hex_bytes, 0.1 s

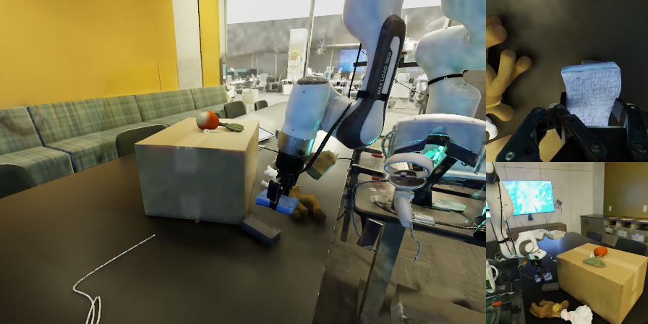R 107 358 584, -15 98 10, -61 -1 -79, 59. Camera 483, 0 37 93, 100 0 0

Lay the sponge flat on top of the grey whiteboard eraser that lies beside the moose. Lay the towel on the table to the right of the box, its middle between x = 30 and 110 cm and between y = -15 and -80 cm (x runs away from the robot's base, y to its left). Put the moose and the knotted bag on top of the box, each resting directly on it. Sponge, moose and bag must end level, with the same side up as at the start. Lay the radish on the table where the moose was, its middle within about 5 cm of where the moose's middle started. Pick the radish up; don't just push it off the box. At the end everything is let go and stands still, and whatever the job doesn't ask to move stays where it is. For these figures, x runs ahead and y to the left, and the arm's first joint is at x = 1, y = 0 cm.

7D78428608037FB816C67
